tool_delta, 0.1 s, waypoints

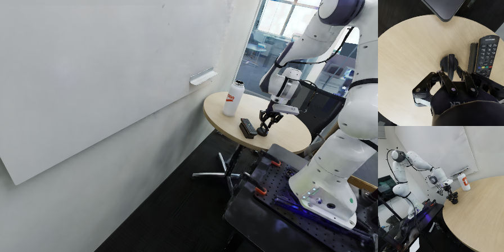R 570 522 918, 1 100 1, -100 1 -2, 44. Camera 581, 11 55 83, 98 -19 0

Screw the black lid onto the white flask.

R502501500500500500460
